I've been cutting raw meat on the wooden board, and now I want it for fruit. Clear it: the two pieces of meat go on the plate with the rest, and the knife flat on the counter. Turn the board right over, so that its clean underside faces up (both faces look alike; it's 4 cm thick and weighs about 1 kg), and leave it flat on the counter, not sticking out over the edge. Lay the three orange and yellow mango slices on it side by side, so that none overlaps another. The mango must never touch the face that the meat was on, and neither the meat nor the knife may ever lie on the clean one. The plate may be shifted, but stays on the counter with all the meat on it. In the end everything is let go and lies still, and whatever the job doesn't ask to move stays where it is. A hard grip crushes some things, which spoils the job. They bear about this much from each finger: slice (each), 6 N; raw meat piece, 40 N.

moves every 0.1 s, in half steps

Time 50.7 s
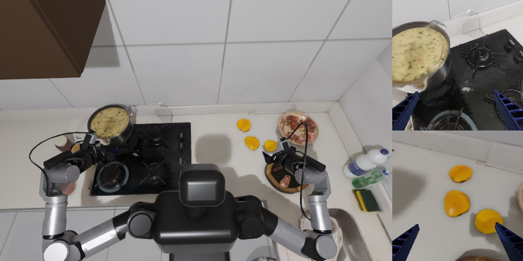C560 R604766376468556576592498540104e620737259 L394739369526559576594502466103e383718256

R502502496498502500500e498496496
R511508485494506502500e497488488
R522514470488512501500e494476475
R532518454484520503500e489462467
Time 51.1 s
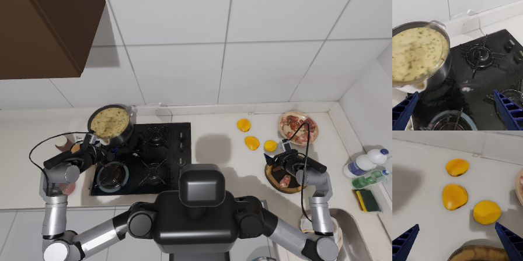C560 R606768373471559575594500535104e620735257 L394739369526559576594502466103e383718256

R539520443478524502500e485448461
R541522433474528502500e481436458
R542522427472530500500e477426462
R538520423472530500500e473420466
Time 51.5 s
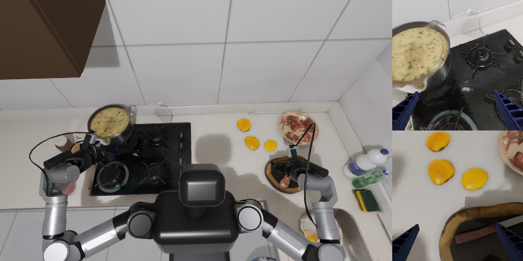C560 R615773358486573567599507513104e615721249 L394739369526559576594502466103e383718256

R536516423470532498500e470416474
R530514424470530496500e469414484
R524512430472526494500e468416493
R519510435474526496500e470422500
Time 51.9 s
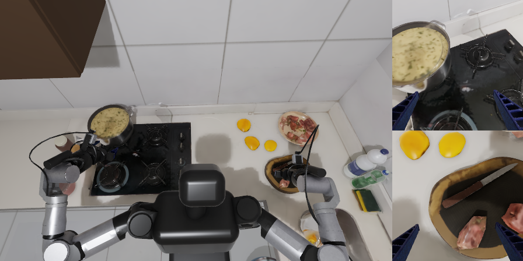C560 R621775345499584554600506492104e610706246 L394739369526559576594502466103e383718256

R513508443476522496500e473432508
R508506454480518494500e477444510
R505504466484512495500e483458511
R504502480490506497500e489476507
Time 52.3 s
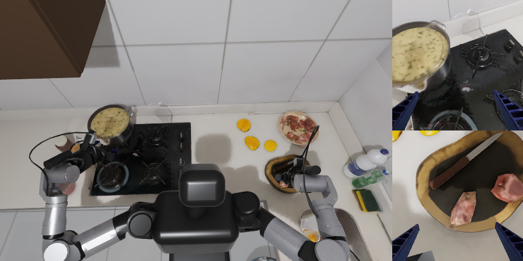C560 R623776335509591541598500478104e606694248 L394739369526559576594502466103e383718256

R501500490e496490504
R500500498
hold
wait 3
R504528504498518502492
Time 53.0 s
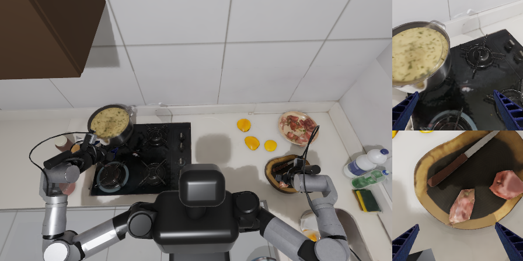C560 R623776334509591540597500477104e605693248 L394739369526559576594502466103e383718256

R509556507494536504492
R509580507490542503484
R511584507490546503484
R506570506492526503484
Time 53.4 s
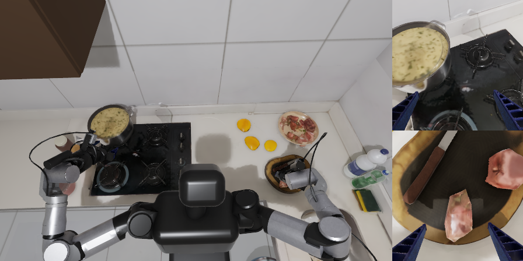C560 R626790337518593531586500448084e611690261 L394739369526559576594502466103e383718256

R507550507496508502486
R508524505500502500484
R502510500500500500484
R502502498500500500484
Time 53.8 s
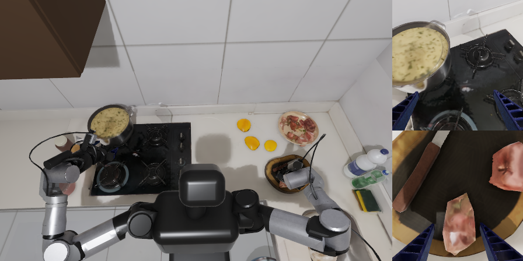C560 R627796338519594529584500446060e614691266 L394739369526559576594502466103e383718256

R502500498500500500484
R502500498500500500484
R500500498500502500484
R502500498500502500484
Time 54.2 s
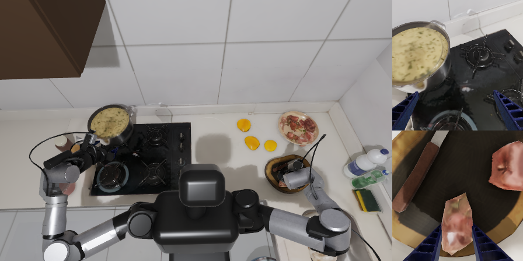C560 R627796338519594529584501445039e614691266 L394739369526559576594502466103e383718256

R502500500500500500484
R500500500500500500484
R500500500500500500484
R500500500500500500492
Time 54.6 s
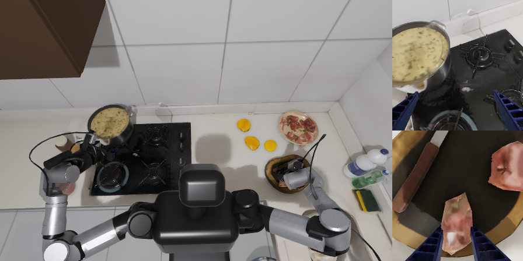C560 R627796338519594529584500445036e614691266 L394739369526559576594502466103e383718256

R500500500500500500492
R500472500500500500492
R502444502
R517422535506500496490
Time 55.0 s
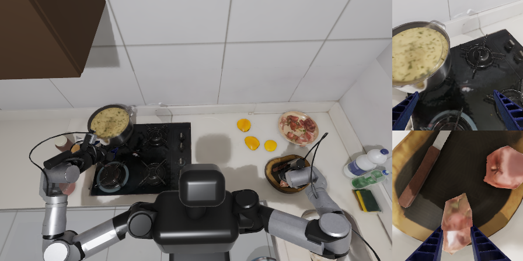C560 R627789338519594529584500445036e613691265 L394739369526559576594502466103e383718256

R529418559509502493490
R549446594513502489490
R559476619517502489490
R566492628519504489490
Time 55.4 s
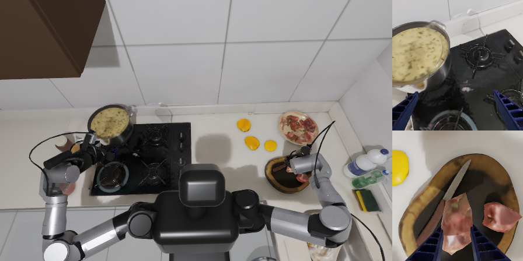C560 R637781357526589537582500443036e616693273 L394739369526559576594502466103e383718256

R568494626517506487490
R566496626517506487490
R566494626517504487490
R568494624517504487490
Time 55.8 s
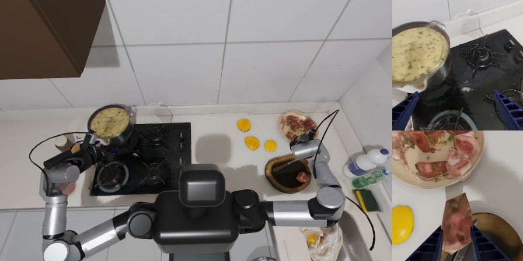C560 R651780382535582546580499441036e621701291 L394739369526559576594502466103e383718256

R568494626519504487490
R568494626519506487490
R568494624519506487490
R559506611515504489490
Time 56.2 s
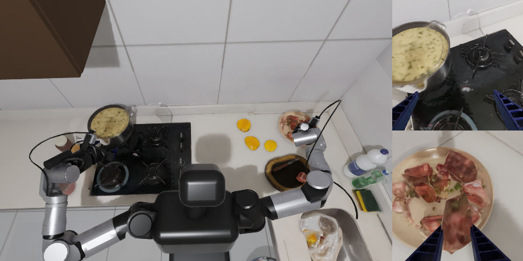C560 R664780407543572554579499438036e620711309 L394739369526559576594502466103e383718256

R556520599513504491490
R539544563508504495490
R524562530e478538546
R513560507e486524527
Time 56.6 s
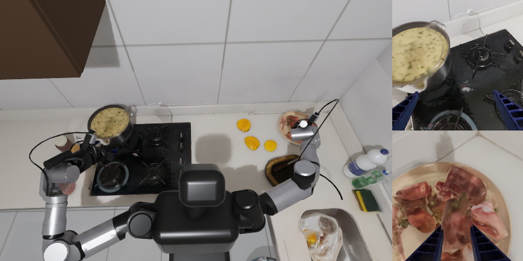C560 R671788418546568557578500437036e616720321 L394739369526559576594502466103e383718256

R506546502
R502522502502500500517
R498512500500500502517
R498504502500500500512
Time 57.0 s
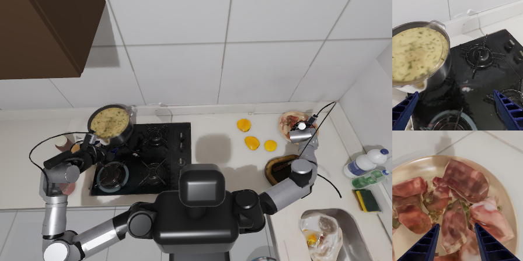C560 R672794419546568557577500437050e615723323 L394739369526559576594502466103e383718256

hold
R496502502
R496502502
hold
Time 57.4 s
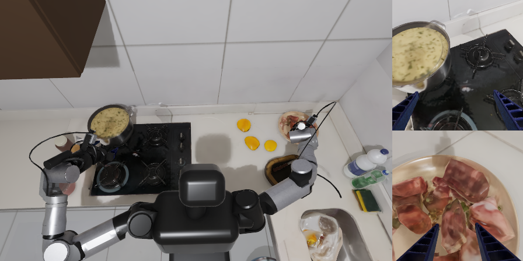C560 R672794419546568557577500437051e615722322 L394739369526559576594502466103e383718256

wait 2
R491474489
R484450479
R474436448496496504505
R464442421492494505505
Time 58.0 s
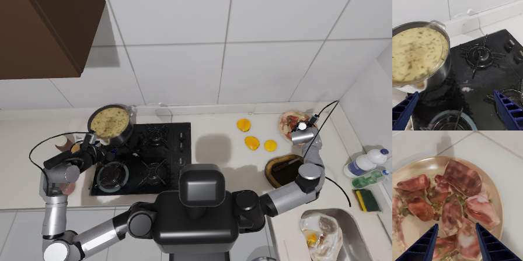C560 R668785411545570556578499437053e619714313 L394739369526559576594502466103e383718256

R464460395489494507509
R461482385487490511507
R466494373485490511511
R470496371483492511508
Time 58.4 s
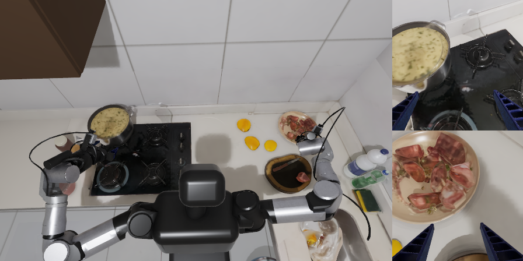C560 R662780387537577551582499442066e621703292 L394739369526559576594502466103e383718256

R466498373483492511511
R468496373485492511507
R468496371485492511511
R470494371483492511508
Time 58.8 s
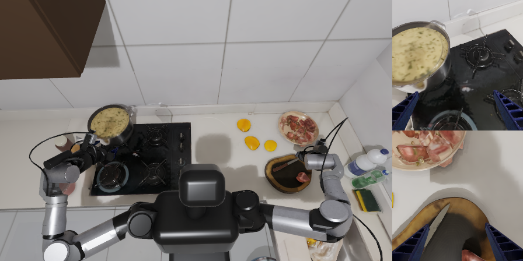C560 R655779361528585544585499448079e618696274 L394739369526559576594502466103e383718256

R470494375485492511514
R470494377485492509511
R476496400487494507506
R480496426491496507500
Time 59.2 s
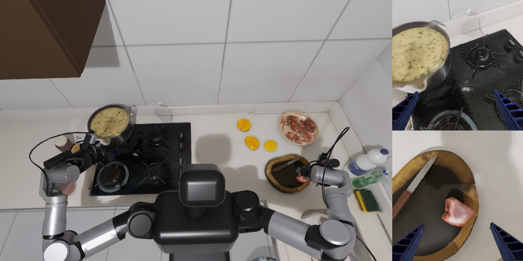C560 R650778339521591537588499453091e612693259 L394739369526559576594502466103e383718256

R489498461496498506500
R497500488
hold
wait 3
R498510504500518500495
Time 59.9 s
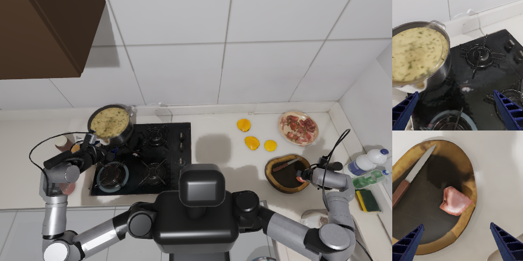C560 R650778336520591535587500450090e611693258 L394739369526559576594502466103e383718256

R497520510500536500495
R493536517500550498500
R494544520500564498500
R500558520498546500500
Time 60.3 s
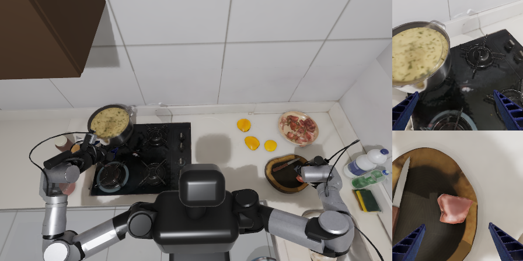C560 R650784338531591527564501424087e612690265 L394739369526559576594502466103e383718256

R512568523498526500500
R517558513500510500500
R515542507
R512520501498500500492
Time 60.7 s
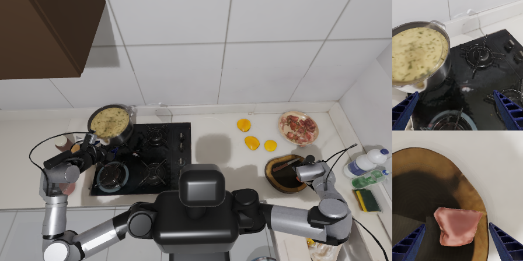C560 R652796342534591523556501417085e617693275 L394739369526559576594502466103e383718256

R504508500498500500492
R502500498500502500484
R500500500500500500484e502508494
R500500500500500498484e502508494
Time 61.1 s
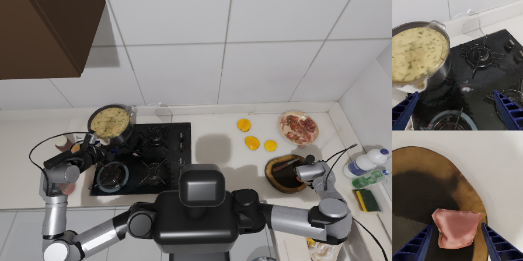C560 R653796342534591523555500417065e617694275 L394739369526559576594502466103e383718256

R500500502500500498484
R498500500500500500484
R500498502500500500484
R500500500500500500484
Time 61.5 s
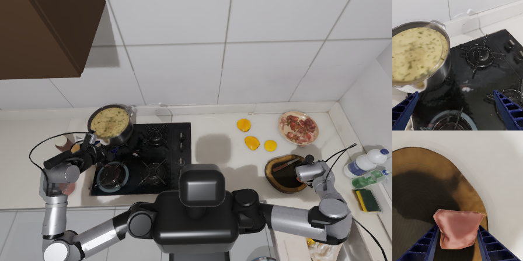C560 R652796342534591523556500417051e617694275 L394739369526559576594502466103e383718256

R502500500500500500484
R502500500500500500484
R500500500500500500492
R500500500500500500492
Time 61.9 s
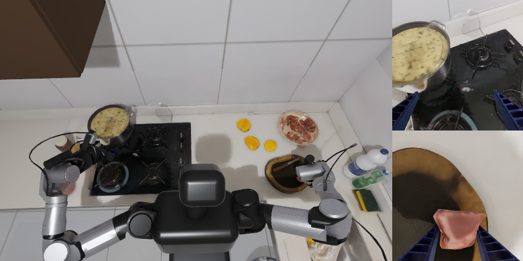C560 R653796342534591523556500417049e617694275 L394739369526559576594502466103e383718256

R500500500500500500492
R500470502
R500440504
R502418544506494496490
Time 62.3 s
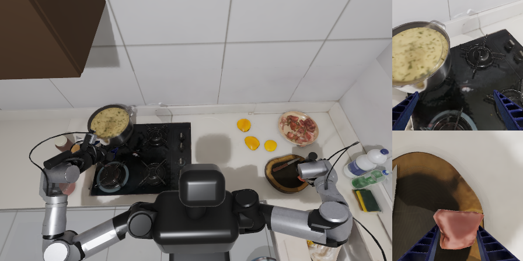C560 R652791342534592522556499417049e617693273 L394739369526559576594502466103e383718256

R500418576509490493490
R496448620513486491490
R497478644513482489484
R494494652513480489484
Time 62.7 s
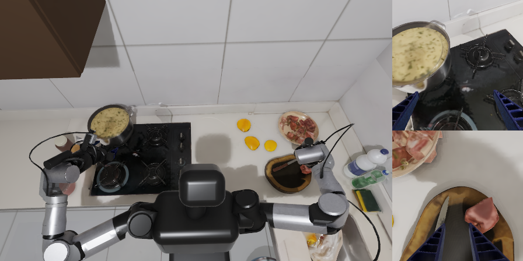C560 R652781367537587533565501424029e620697283 L394739369526559576594502466103e383718256

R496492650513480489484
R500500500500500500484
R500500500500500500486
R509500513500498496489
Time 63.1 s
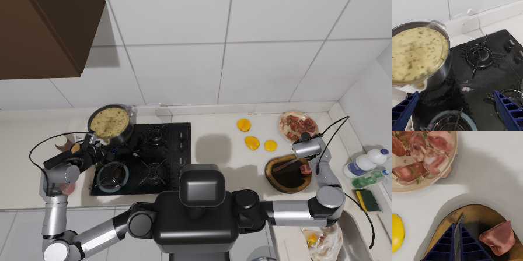C560 R652781376538585536568501427006e621700289 L394739369526559576594502466103e383718256

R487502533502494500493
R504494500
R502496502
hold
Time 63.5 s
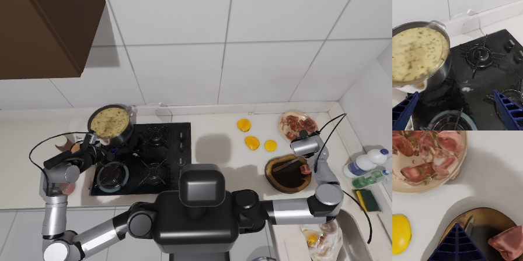C560 R652781378538585537569501428000e621701292 L394739369526559576594502466103e383718256

hold
R501498488500520504515
R504496472497538510515
R505494462497552512531
R505494458497560514522
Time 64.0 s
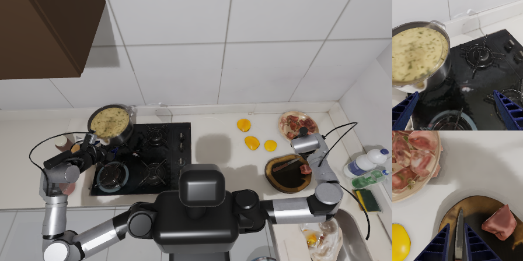C560 R653780371541588523544503410027e621702294 L394739369526559576594502466103e383718256

R503496456495560516532
R505494456495562516522
R507494456497562514532
R505494458497562514522
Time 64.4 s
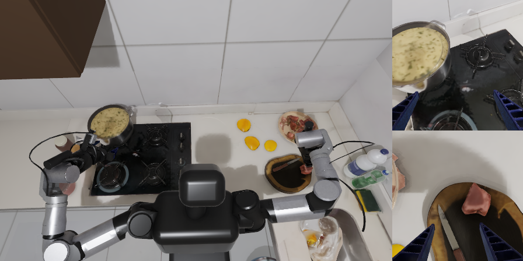C560 R653779362537593502500502400067e621704297 L394739369526559576594502466103e383718256

R505496462497552514525
R502496470497544512515
R503498482498524506508
hold
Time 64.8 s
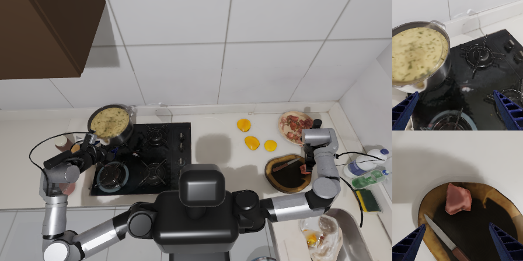C560 R654779356531595492475500403087e621705300 L394739369526559576594502466103e383718256

hold
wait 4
R506524496500504500500
R515550493500508500500
R521572484498512500494
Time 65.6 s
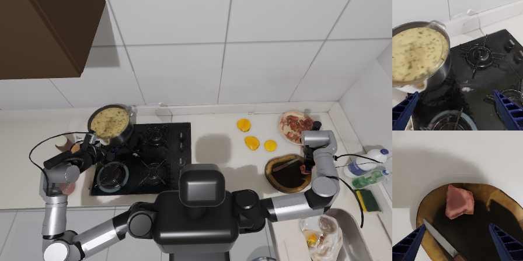C560 R656785356530595492472501404086e621706300 L394739369526559576594502466103e383718256

R524576482500514500494
R519562483498508500492
R517546487498504500495
R509524493500500500488
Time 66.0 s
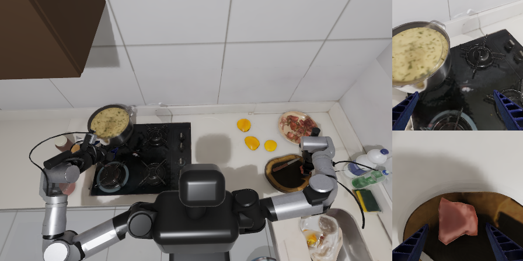C560 R659796355529595491467501405076e622708302 L394739369526559576594502466103e383718256

R505508492498500500488
R502502496498500500488
R502502498500502500488
R500500498500500500488
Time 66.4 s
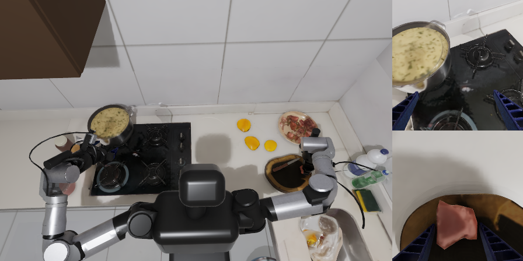C560 R659796354529595490467500405058e622709302 L394739369526559576594502466103e383718256

R502500498500500500488
R502500496500500500488
R502500498500500500488
R500500498500500500488
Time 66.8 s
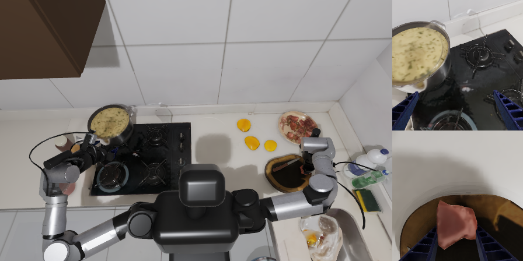C560 R659796354529595490467500405046e622709302 L394739369526559576594502466103e383718256

R500500500500500500488
R500500500500500500488
R500500500500500500494
R500500500500500500494
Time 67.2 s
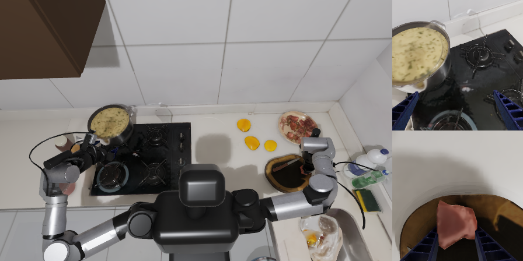C560 R659796354529595490468500405045e622708302 L394739369526559576594502466103e383718256

R500472502500500500494
R500444502500500500504
R499422536504484494500
R495418564505470488500
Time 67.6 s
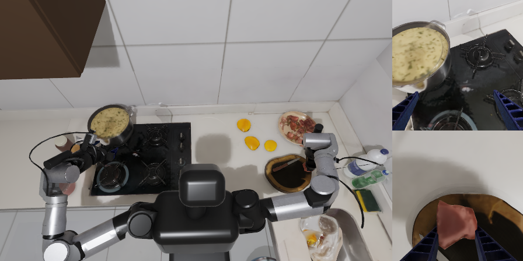C560 R660785357532594492474501403045e621707302 L394739369526559576594502466103e383718256

R484446601507452485500
R478476625508440481500
R476494630508434479500
R478494631510434479500
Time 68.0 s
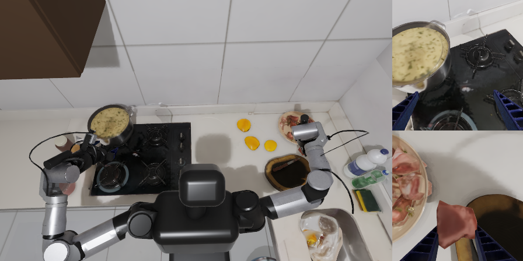C560 R656780381545589513517506402045e620709309 L394739369526559576594502466103e383718256

R478496629508436479500e485504541
R478494631508436479500e480504545
R482494627508438479500
R484494625508438479500
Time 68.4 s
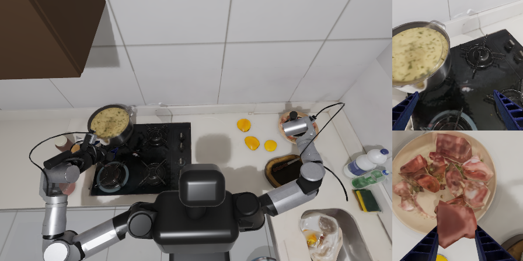C560 R652780408545580540562505421045e616711318 L394739369526559576594502466103e383718256

R485512613508446481500
R492526600507454483500
R501552562503474490500
R508570529500492498500
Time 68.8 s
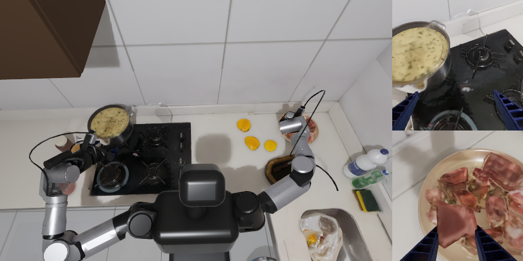C560 R650787425539574554581501441045e613718326 L394739369526559576594502466103e383718256

R507564507
R504550502
R502526502500502500518
R502510500500500500518
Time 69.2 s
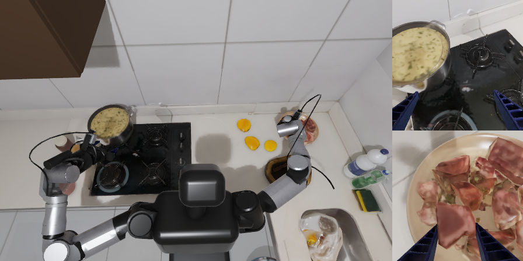C560 R651796426539575554581500441054e611722328 L394739369526559576594502466103e383718256

R502498500502500498512
hold
hold
hold
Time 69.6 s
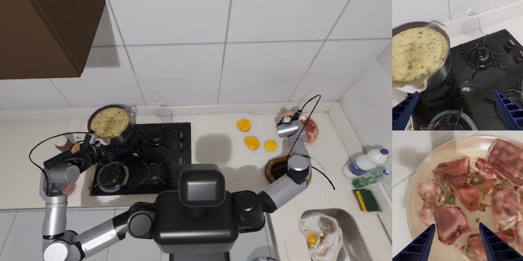C560 R651795426539574554581500441061e612722327 L394739369526559576594502466103e383718256

hold
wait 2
R493474489
R484450479
R470436449496506506500
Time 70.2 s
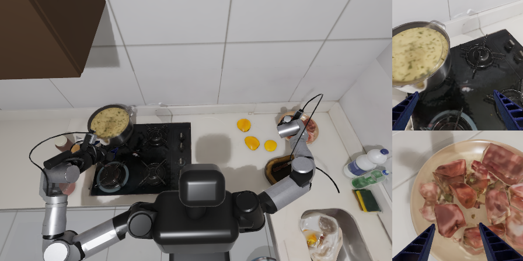C560 R649789421540575553580500440061e614717323 L394739369526559576594502466103e383718256

R456438424491512511500
R450454402489518515494
R446476391486522519494
R447488383482524521492
